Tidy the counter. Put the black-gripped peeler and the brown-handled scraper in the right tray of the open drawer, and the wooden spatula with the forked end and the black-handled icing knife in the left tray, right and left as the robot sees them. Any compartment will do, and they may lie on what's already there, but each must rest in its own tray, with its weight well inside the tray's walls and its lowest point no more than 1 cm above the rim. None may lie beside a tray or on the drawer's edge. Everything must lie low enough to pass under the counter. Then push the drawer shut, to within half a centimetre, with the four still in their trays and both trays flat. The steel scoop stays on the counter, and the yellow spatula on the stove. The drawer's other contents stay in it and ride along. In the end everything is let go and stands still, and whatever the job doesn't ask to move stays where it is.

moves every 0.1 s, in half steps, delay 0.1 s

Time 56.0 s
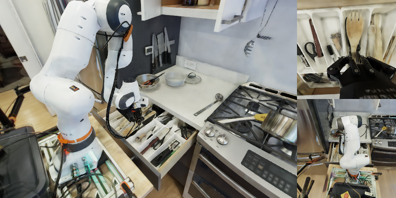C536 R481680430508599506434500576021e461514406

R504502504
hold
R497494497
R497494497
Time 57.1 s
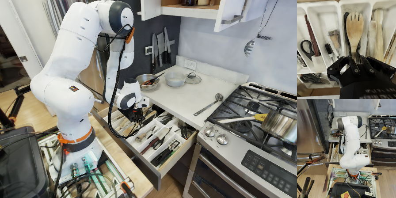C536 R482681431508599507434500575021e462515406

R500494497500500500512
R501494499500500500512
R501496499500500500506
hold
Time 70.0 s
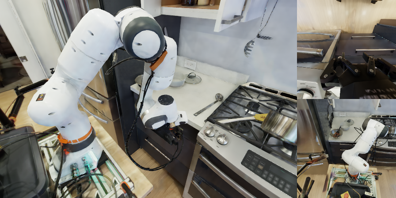C536 R538678399521595521431500572070e495520363

hold
hold
hold
hold
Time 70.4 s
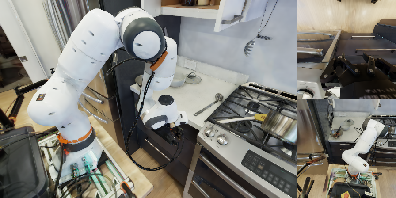C536 R538678399522595521431500572070e495520363

done
